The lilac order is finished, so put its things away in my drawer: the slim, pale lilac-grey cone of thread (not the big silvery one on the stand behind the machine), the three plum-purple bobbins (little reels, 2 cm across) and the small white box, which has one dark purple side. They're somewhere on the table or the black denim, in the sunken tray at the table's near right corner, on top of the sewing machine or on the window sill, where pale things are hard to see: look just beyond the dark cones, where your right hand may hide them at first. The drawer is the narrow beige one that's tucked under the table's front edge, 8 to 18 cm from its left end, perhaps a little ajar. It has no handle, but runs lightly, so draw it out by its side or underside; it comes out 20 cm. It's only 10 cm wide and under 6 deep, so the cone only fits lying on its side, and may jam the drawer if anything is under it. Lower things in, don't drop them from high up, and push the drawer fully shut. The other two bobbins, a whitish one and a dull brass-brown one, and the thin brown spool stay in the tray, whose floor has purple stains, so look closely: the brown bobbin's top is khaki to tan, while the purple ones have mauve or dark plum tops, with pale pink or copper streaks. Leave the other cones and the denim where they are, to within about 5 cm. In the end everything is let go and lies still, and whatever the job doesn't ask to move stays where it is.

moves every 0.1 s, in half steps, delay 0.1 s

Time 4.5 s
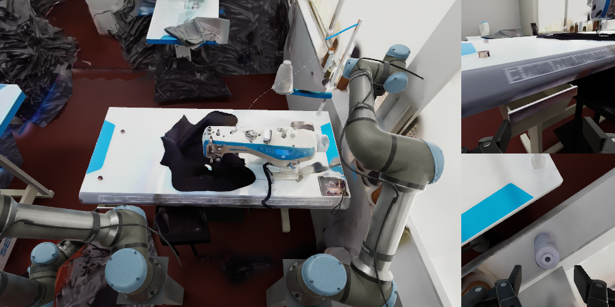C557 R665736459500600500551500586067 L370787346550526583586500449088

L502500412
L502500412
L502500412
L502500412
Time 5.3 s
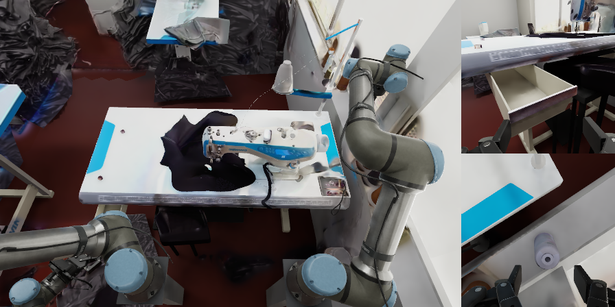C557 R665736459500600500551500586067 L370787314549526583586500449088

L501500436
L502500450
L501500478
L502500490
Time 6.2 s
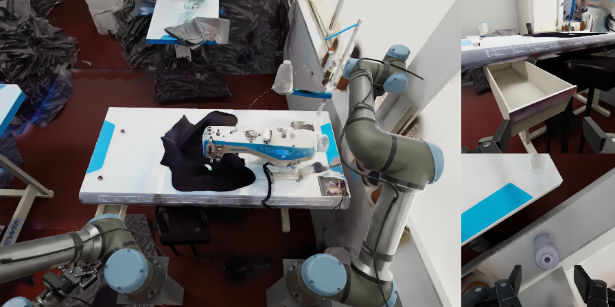C557 R665737459500600500551500586067 L369787302549526583586500449088

R502556498
R500554498
R500550498
R500540500
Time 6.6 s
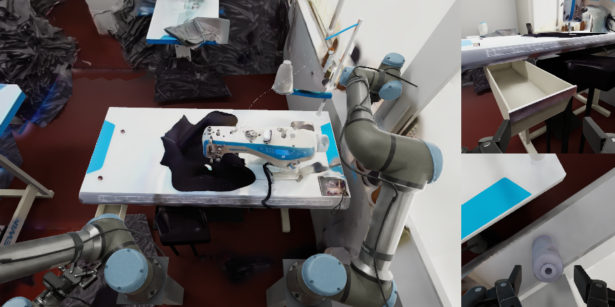C557 R665747459500600500551500586067 L369787302549526583586500449088

R500536498
R500522498500500500460
R500512498500500500460
R500502500500500500460
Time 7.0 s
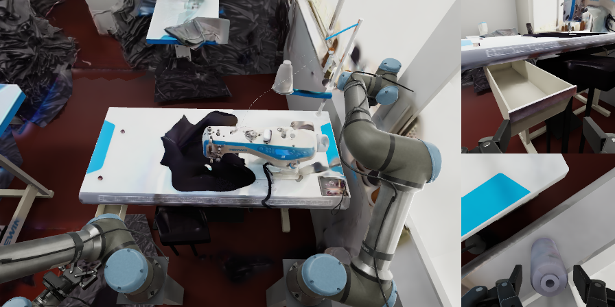C557 R665752459500600500551500586057 L369787302549526583586500449088

R500500500500500500460
R500500498498500500460
R500500498498500500460
R500496500500500500460
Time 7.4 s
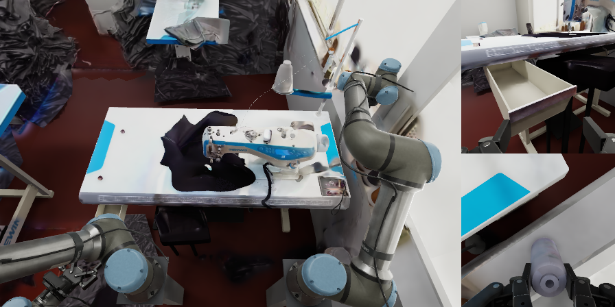C557 R665752459500600500551500586042 L369787302549526583586500449088

R498490500
R496464498
R494436494
R472424463
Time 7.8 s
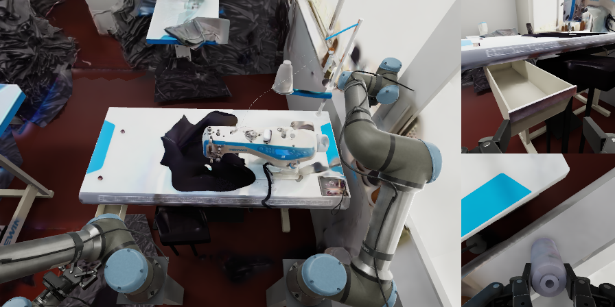C557 R665749459500600500551501586042 L369787302549526583586500449088

R449430430
R432450407
R434462409
R445476425
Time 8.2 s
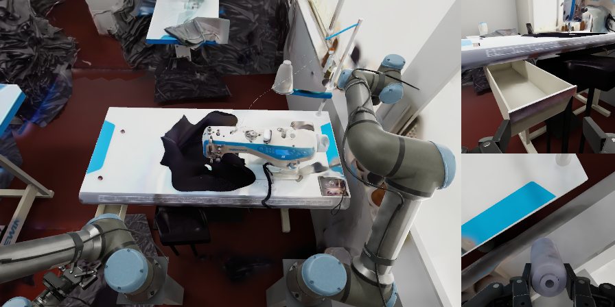C557 R657739446500600500551501586042 L369787302549526583586500449088

R457480442
R477488471
R489492487
R498496502
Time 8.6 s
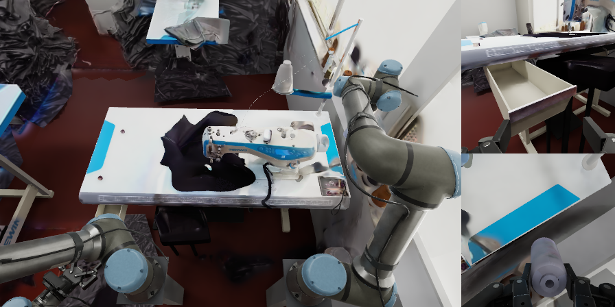C557 R650736437500600500551500586042 L369787302549526583586500449088

R498496502
R498496502
R500496500
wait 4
R495496482500490500490
R490494461500482500490
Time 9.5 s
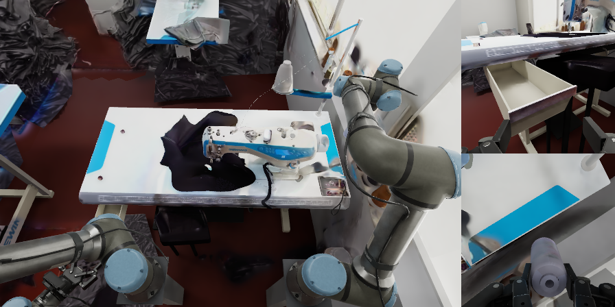C557 R650736437500600500551500586042 L369787302549526583586500449088

R480490421500466500490
R473488395500456500490
R462482362500440500490
R459478350500434500490
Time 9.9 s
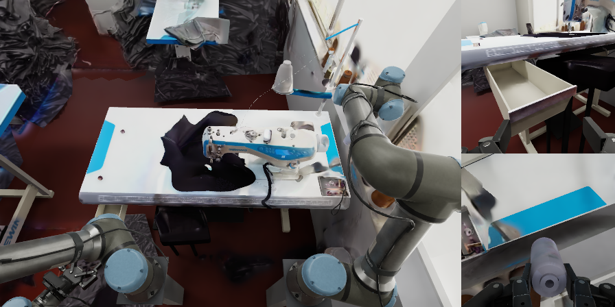C557 R646734422499600500531500595042 L369787302549526583586500449088

R457478338500428498490
R459478338500430498490
R447480341500428500490
R437478347500428500490
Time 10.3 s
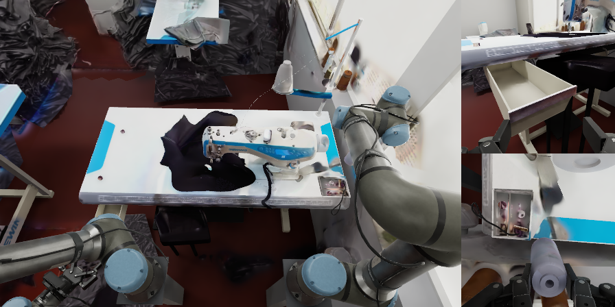C557 R638730393500600500487500599042 L369787302549526583586500449088

R410480366500430500490
R391480379500432500490
R362482412500438500490
R349484435500444500490
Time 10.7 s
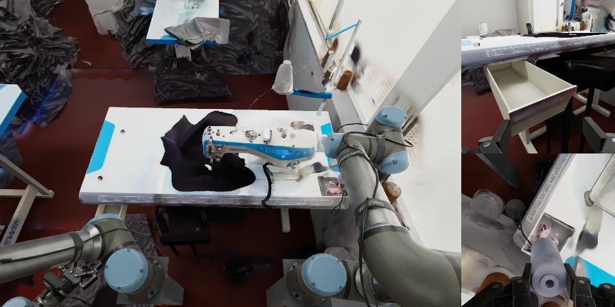C557 R621726369500600500446500584042 L369787302549526583586500449088

R337488469500454500490
R337492485498460500490
R332492500498464500490
R330492502500466500490
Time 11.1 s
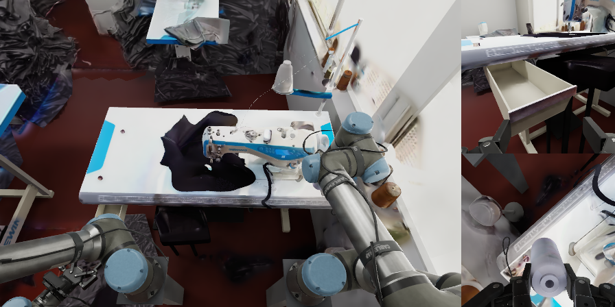C557 R592723363500600500424500565042 L369787302549526583586500449088

R332492502500468500490
R332492504500468500490
R332496504500470500490
R332500506500472500490
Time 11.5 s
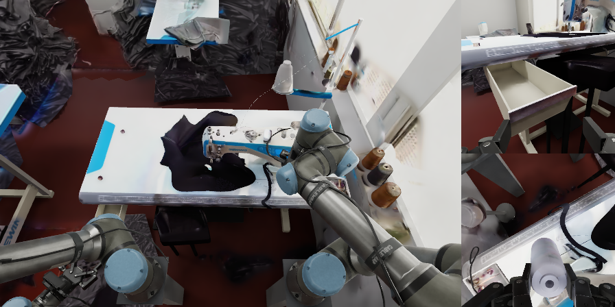C557 R561721364500600500412500548042 L369787302549526583586500449088

R330506506500478500490
R331508508500482500490
R332516506500488500490
R331518508500490500490
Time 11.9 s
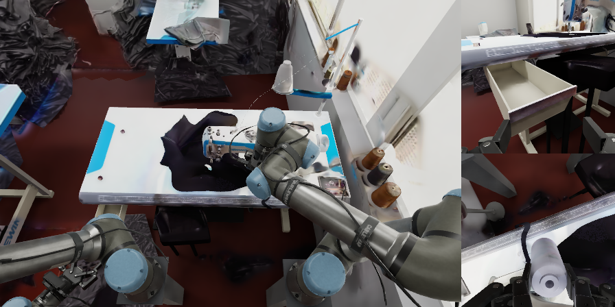C557 R530722365500600500406500535042 L369787302549526583586500449088

R331522508500492498490
R331522508500492500490
R333524511500494500490
R333522513
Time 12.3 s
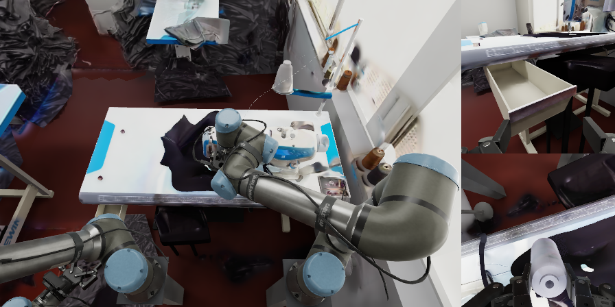C557 R496726367500600500404500529042 L369787302549526583586500449088

R333520517500496498490
R335518521
R337516525
R339514529500498500490
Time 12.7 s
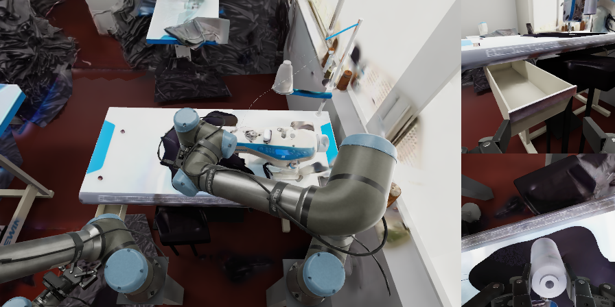C557 R469729370500600500404500528042 L369787302549526583586500449088

R340512531
R340512533
R340512535
R340512535
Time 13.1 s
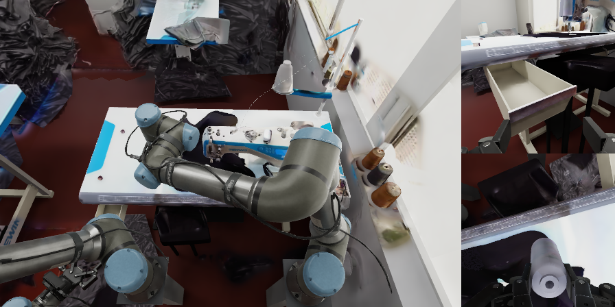C557 R440730375500600500404500527042 L369787302549526583586500449088

R352522533
R361532530
R411560520
R452580510
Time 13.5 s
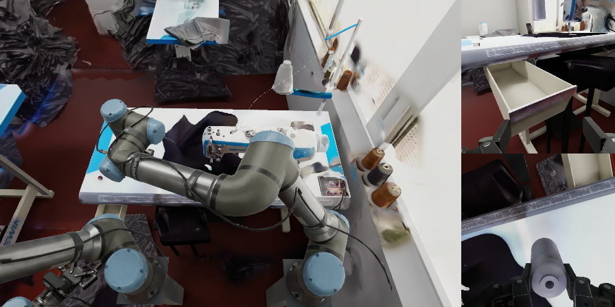C557 R414734381500600500404500527042 L369787302549526583586500449088

R492578502
R496562500
R500544498
R500542498
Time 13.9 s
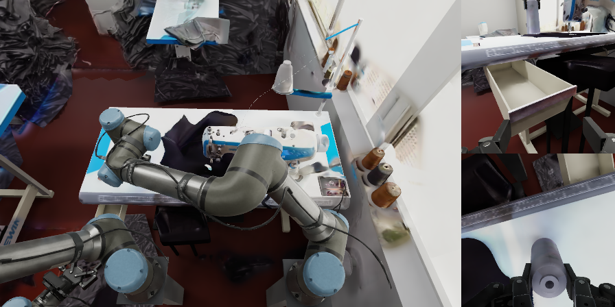C557 R410745382500600500404500527042 L369787302549526583586500449088

R500526500500500500522
R500516500500500500522
R500506500500500500522
R500506500500500498515
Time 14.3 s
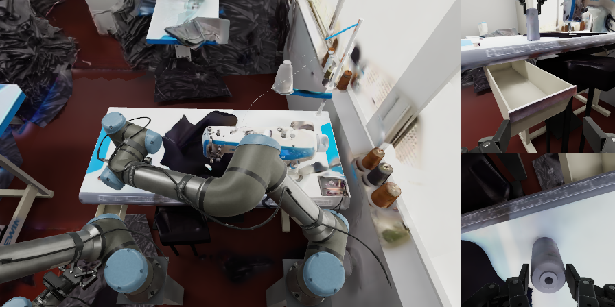C557 R410749382500600500404500527055 L369787302549526583586500449088

R502506500
hold
hold
hold
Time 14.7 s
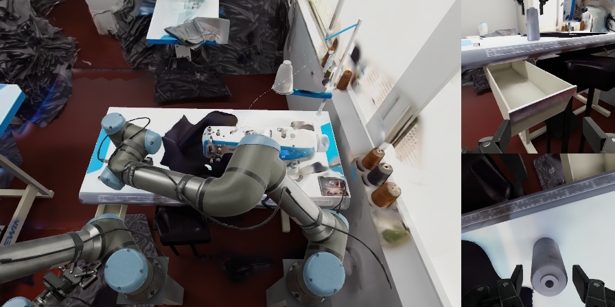C557 R410749382501600500404501527064 L369787302549526583586500449088

hold
R500480500
R500460498
R504416498
R510386498
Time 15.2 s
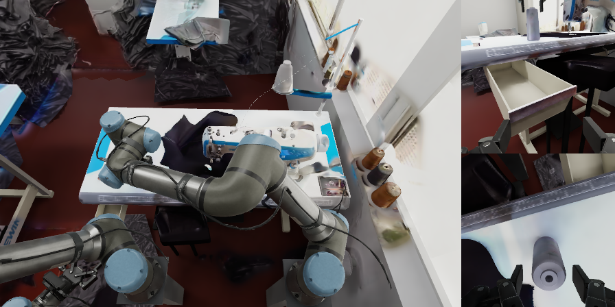C557 R411745382501600500404501527064 L369787302549526583586500449088

R558386497496500502500
R602408495494498502500
R638428494494498502500 L492492500
R638432494494498504500 L480482497
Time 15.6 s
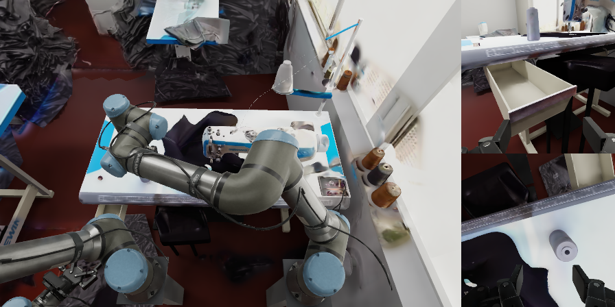C557 R422728381500600498404501526064 L369787302550526583586500449088

R642438492494498504500 L476450497
R640438492494498504500 L480424497
R640438492494498502500 L490390508
R642436492494498502500 L491374516500504500500
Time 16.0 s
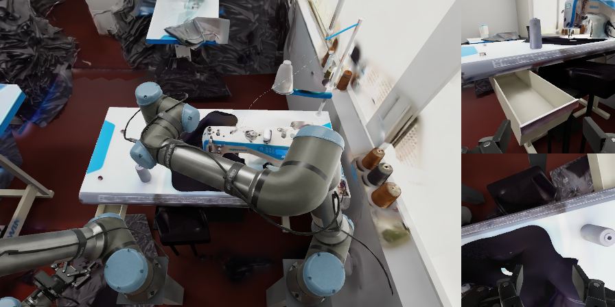C557 R448716380499600494403500525064 L366777302550526583586500448088

R644438494494498502500 L504380552500520502500
R642440496494498502500 L512398583500536502500
R642442506494500502500 L525434617498548502500
R644444510494498502500 L526456625498554502500
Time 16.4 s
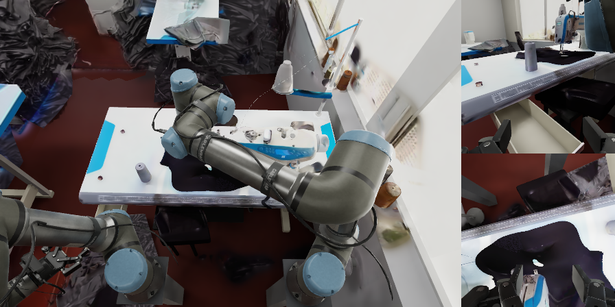C557 R474705379498599490403500524064 L368757312561526575577500436088

R645448523494498502500 L532474636498556504500
R645450527494498502500 L530476635500558504500
R642454540494498502500 L532478636500558502500
R640458546494498502500 L530478635500558502500
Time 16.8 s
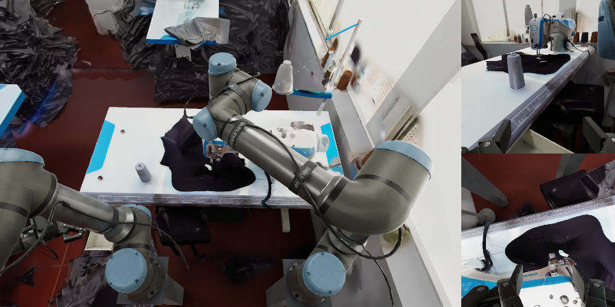C557 R500696383497599486403500523064 L373751336583528548550501413088

R638462558494498502495 L532476636498558502500
R635464562494500502495 L532476636498556502500
R633480564494498502493 L532478634498558502500
R629498562494498502500 L532478634500556502500
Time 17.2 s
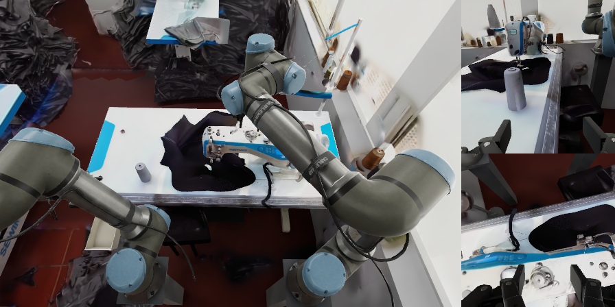C557 R525689393496598482402500522059 L379747360594529515515501401088

R596538544 L540486626500556502500
R565564527 L551494618500554502500
R526570507 L562514581500540502500
R512554503 L568528547500528502500
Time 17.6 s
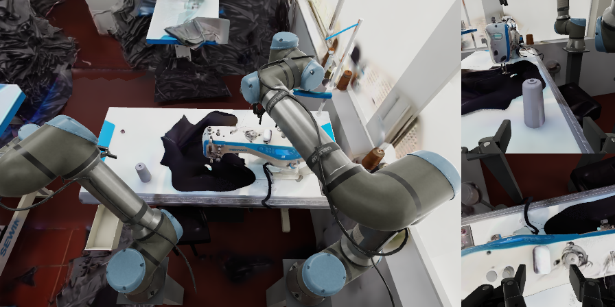C557 R541696400495598480402500521057 L386745383594530482481500402088

R500528498 L558530511500510500500
R500512500 L544526500
L520514495
L508504500
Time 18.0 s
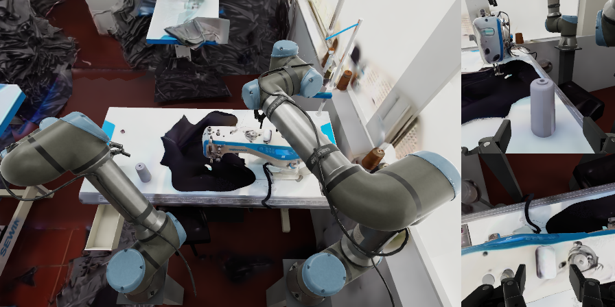C557 R542701401495598480402500521057 L396750385592530475473500404088

hold
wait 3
L516504499
L530510493
L549516488
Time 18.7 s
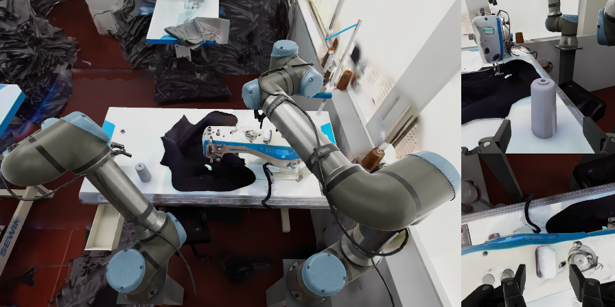C557 R542701401495598480402500521057 L398750385592531475473500404088

L555518486
L553516486
L547516488
L537512490
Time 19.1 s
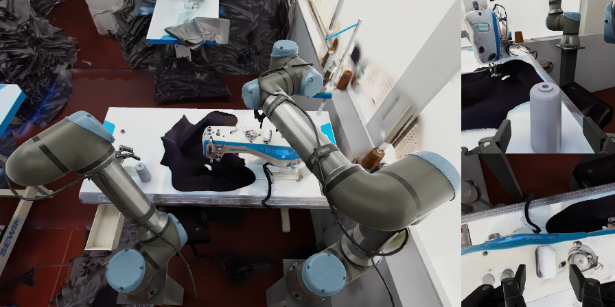C557 R542701401495598480402500521057 L407753383592531475473500404088

L532510491
L518506495500502500460
L508504498500502500460
L500502500500500500460
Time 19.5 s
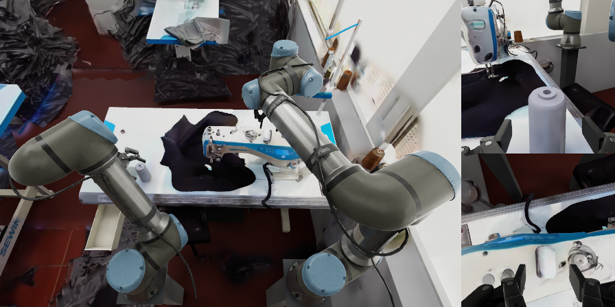C557 R542701401495598480402500521057 L412755382592531474473500404078

L500500498500500500460
L500500498500500500460
L500500498500500500460
L500500498500500500460
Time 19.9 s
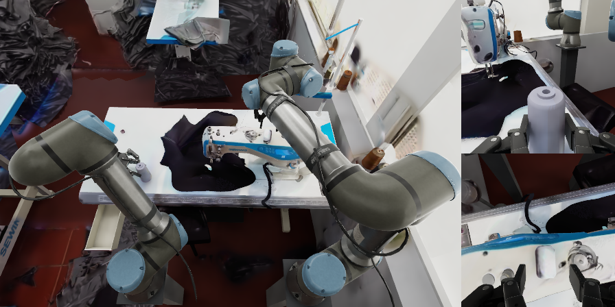C557 R542701401495598480402500521057 L412755382592531474473500404044

L500500500500500500460
L500496500
L500492500
L500470500
L500452500
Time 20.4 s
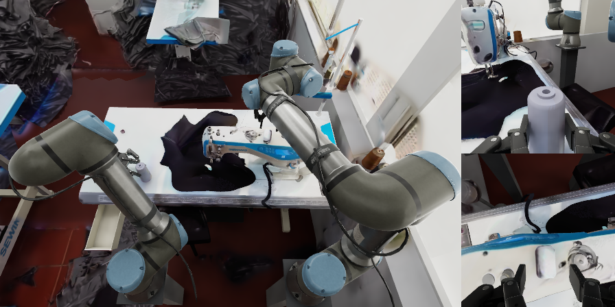C557 R542701401495598480402500521057 L412754382592531474473500404044

L498442502
L498444502
L500466502
L500484500
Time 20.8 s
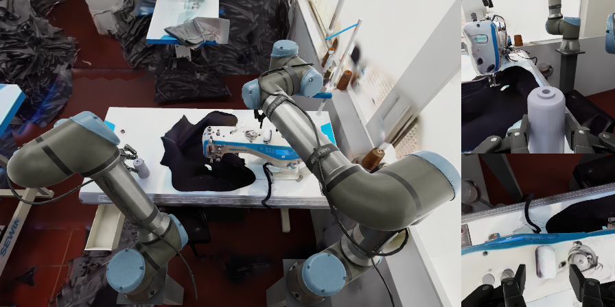C557 R542701401495598480402500521057 L412745382592531474473500404044

hold
hold
L494502492506504504490
L487502483512510511490
L473506469527520519490
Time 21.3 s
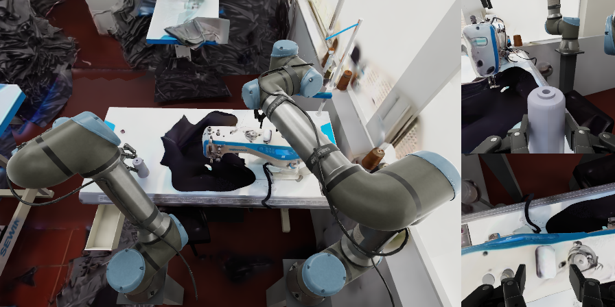C557 R542701401495598480402500521057 L411744381591533474471502404044

L464508458535526526490
L456512448545532534490
L452512444548534536490
L449512442552536538490
